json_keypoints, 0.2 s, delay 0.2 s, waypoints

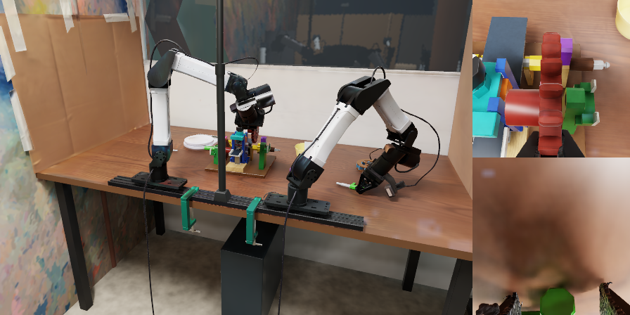R 245 -440 15, 5 51 -86, -97 24 9, 42. L 244 -27 203, 77 5 -64, 7 -100 0, 10. Camera -982 -405 575, 88 32 -36, 34 -94 0
{"right": {"points": [239.9, -501.3, 118.5, 275.4, -447.8, 12.4, 215.6, -432.9, 18.0]}, "left": {"points": [151.4, -32.8, 279.6, 244.8, -42.1, 203.3, 242.8, -11.7, 203.3]}}

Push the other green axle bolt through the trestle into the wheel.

{"right": {"points": [240.6, -501.3, 118.0, 276.2, -447.0, 12.7, 218.5, -432.3, 17.7]}, "left": {"points": [152.2, -32.1, 280.9, 245.0, -37.0, 204.3, 243.8, -17.1, 204.2]}}
